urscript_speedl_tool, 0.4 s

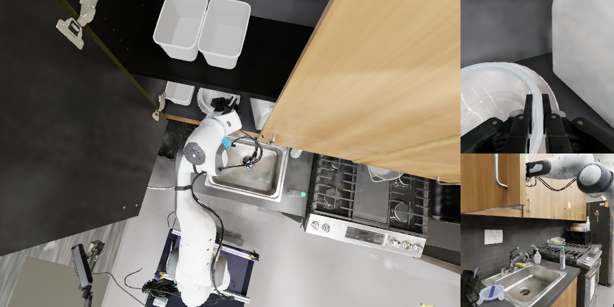R 13 713 351, 33 57 75, 89 9 -45, 13. Camera 1379, 0 98 18, 100 0 0

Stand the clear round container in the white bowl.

speedl(in_tool([0.001, 0.000, -0.001, 0.00, -0.01, -0.01]), a=5)
rq_move(163)
